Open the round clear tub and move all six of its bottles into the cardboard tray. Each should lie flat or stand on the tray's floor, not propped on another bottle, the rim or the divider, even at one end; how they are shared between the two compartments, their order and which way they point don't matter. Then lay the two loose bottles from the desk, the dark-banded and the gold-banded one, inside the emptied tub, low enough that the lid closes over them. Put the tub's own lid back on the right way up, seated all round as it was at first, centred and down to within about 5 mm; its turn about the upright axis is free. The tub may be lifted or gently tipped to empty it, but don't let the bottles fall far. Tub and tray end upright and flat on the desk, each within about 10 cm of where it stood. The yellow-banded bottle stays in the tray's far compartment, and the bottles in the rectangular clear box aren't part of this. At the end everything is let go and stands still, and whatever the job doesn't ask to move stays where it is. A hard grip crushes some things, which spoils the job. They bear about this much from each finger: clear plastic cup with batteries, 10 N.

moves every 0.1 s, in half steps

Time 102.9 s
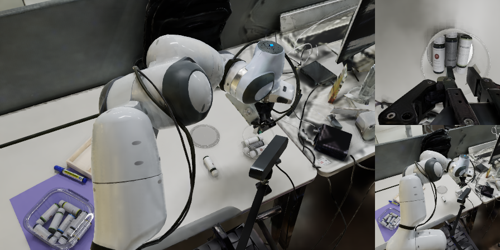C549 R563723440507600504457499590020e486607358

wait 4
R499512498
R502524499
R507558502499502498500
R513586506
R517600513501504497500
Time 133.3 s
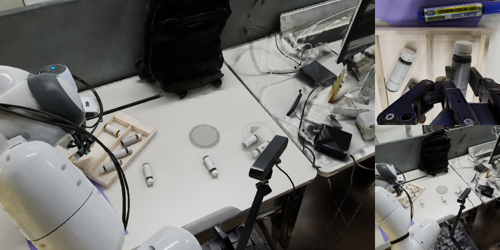C549 R413736428502600499416502554024e435601335

R484502521
R486500509
R492496501
R497494497
R501494496
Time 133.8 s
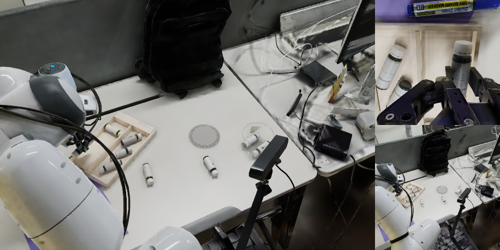C549 R411737431501600500415501553024e434603336

R502494495
R502496495
R503496497
R503494497
R502494495
R502496495
R501496496
R501496496
R501496496
R501496496
R501496496
R502496495
R502496495
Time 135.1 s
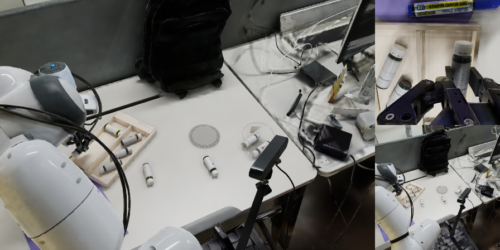C549 R411736431500600499415501553024e434603336

R502498495
R503500497
hold
hold
hold
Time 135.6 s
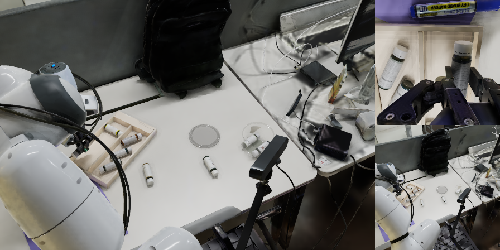C549 R412736430500600499415501553024e434603336

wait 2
R499514503
R498528505
R498546507504500501490
R498560511
R499562515
R502558518
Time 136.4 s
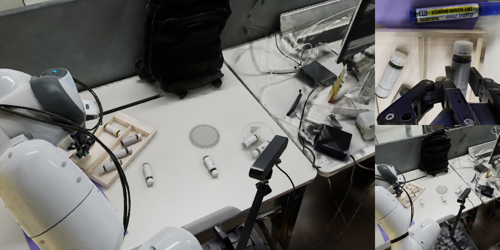C549 R412741428500600499415500553024e434604337

R501548521
R500540523
R496532525
R494528525
R494526525
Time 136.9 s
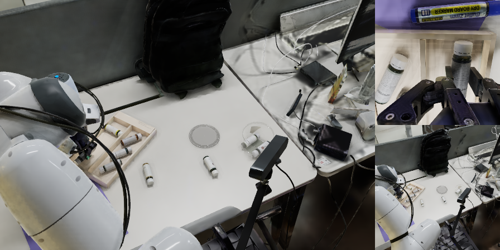C549 R412744428500600499415501553024e433606338

R494526525
R494524525
R494524525
R496524523502500499514
R495518517502500499505
R496510512502500499505
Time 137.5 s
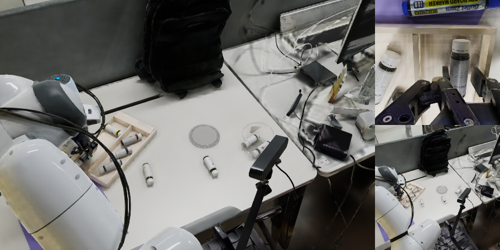C549 R412747431500600500415500553030e433609339

R498502505
R497496499
R501494496
R501494496
R501494496
R500494494
R500494494
R501494496
R502480493
R502466493
R505426490498500501513
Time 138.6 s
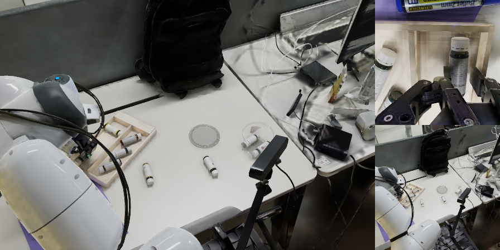C549 R411746432500600502415499552029e433609339

R510392486497500499513
R524374478497502499513
R540368468
R565402463495504493500
R586438462493506492500
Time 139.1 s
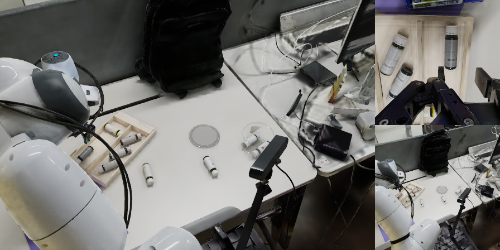C549 R413726434496600502416496554042e437598334

R611472466495508491500
R628492470494508489500
R650500475495510491500
R666498482495510493500
R688494484496512495500
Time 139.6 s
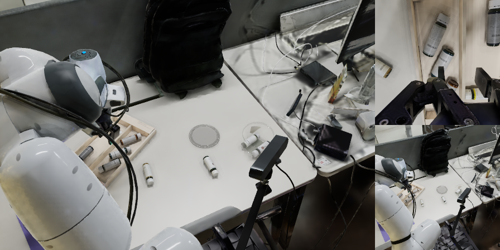C549 R437726432500600499421500562042e444593335

R701490484496514495500
R717488482497518497500
R727488481497520497500
R734490481497520499500
R734492483497522499500
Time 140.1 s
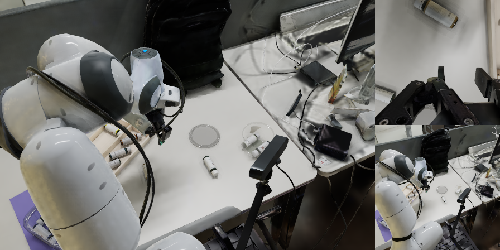C549 R476726431503600497429504571042e454591339

R733494485497522499500
R730496488497522499500
R724500490495522498500
R723506497495522498500
R711510506492520496500
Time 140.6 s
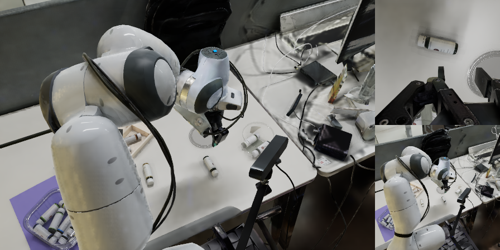C549 R525723428502600497443503582042e471592346

R702516511492516496500
R681518513492514495500
R665520514492512495500
R641518512492510495500
R624518512494508496500
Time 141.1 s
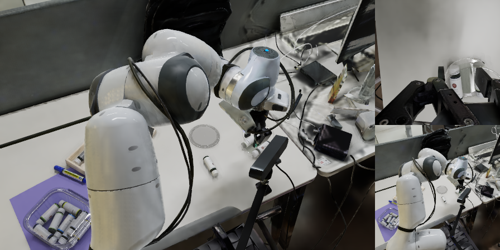C549 R558724428503600495453505588042e485600354

R600514512494506496500
R584512510493506498500
R562512507493504498500
R545510507493502498500
R529510504495500498500
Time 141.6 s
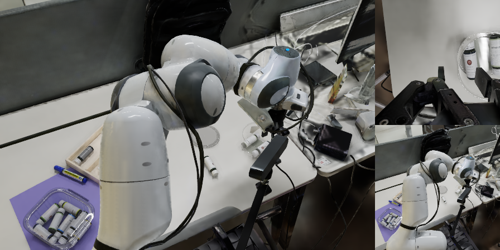C549 R571725429503600495457506590042e492606357

R516510503
R511510500
R511508500
R510508498
R510508498
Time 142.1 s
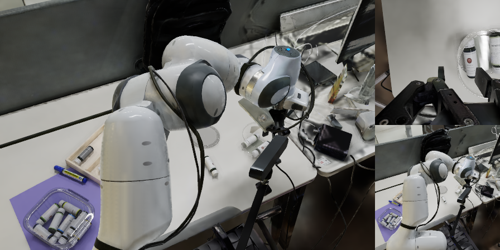C549 R571725430503600495457506590042e492607358

R510508498
R510506498
R506504500
hold
hold
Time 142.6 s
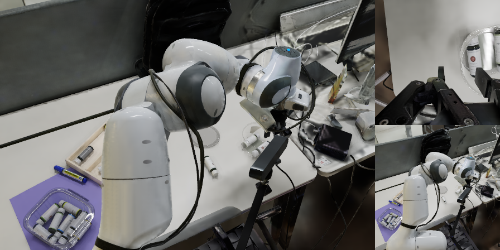C549 R573726430504600493457509590042e492609359

R497496499
R497496497
R497496497
R495498498
R495498498
R495498498
R497498497
R499498496
R499498496
R499498496
R497498497
R497500497
R497500497
R497498497
R497498497
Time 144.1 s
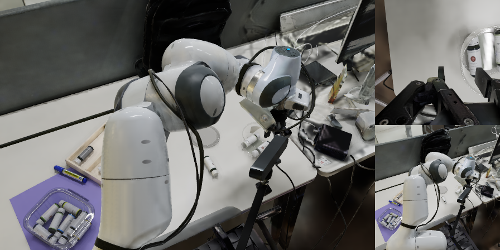C549 R573726430504600492456509590042e492609359

R497498499
R497496499
R498496501
R498496501
hold
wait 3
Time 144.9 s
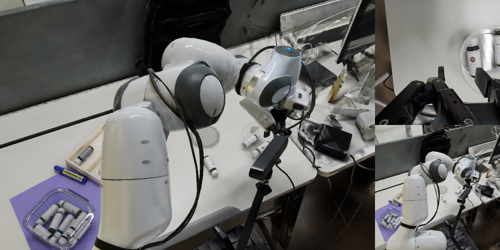C549 R572726429504600493457508590042e492609359

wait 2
R503512501500496500500
R504524501500490500500
R510556498500480500500
R517584500500472500500
R523604500500468500500
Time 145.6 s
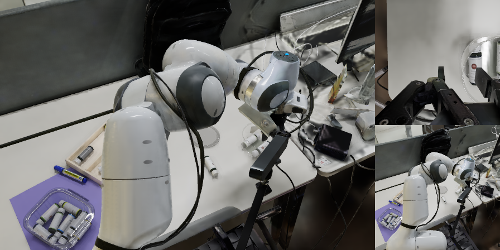C549 R571730428504600493447508584042e492610359

R532614501499470498500
R533600503501478497500
R531580508501486497500
R524556513501494497500
R521540518
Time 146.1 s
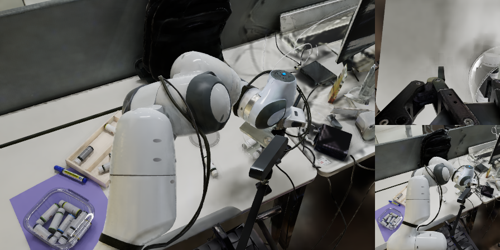C549 R574744425505600492437509577042e495616361

R518532521
R518528521
R518528521
R520526520
R520526520
R520526520
R520526520
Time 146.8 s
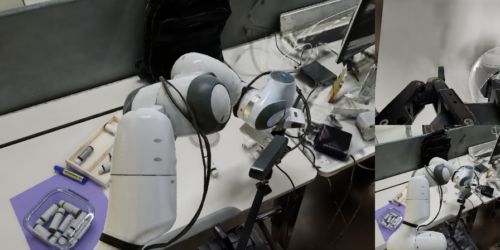C549 R574745426505600492438509578042e496617362

R518524519
R514514520
R507504519
R499494515
R493490511
